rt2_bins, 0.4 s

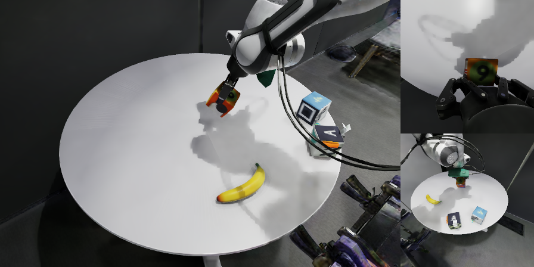R 735 -62 126, 30 13 -95, -48 88 -3, 71. Camera 215 473 679, 55 -45 -70, -64 -77 1

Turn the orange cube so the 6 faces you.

0 146 85 129 150 85 95 164
